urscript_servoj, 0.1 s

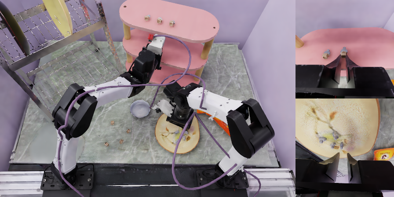R joints 34 95 60 -55 0 -33, 215 -177 58, 1 0 -100, 93 -37 1, 22. L joints -43 117 84 25 -22 0, 488 -51 220, 93 -34 -12, -35 -94 -4, 13. Camera -174 7 947, 51 -2 -86, -1 -100 1
servoj([0.6011, 1.6548, 1.0418, -0.9529, 0.0002, -0.5778]) # right
rq_move(191) # right
servoj([-0.7443, 2.0363, 1.4684, 0.4356, -0.3860, -0.0049]) # left
rq_move(219) # left

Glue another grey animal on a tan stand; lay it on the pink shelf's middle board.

servoj([0.6164, 1.6367, 1.0094, -0.9487, -0.0011, -0.5876]) # right
rq_move(192) # right
servoj([-0.7290, 2.0403, 1.4483, 0.4830, -0.3772, -0.0238]) # left
rq_move(234) # left
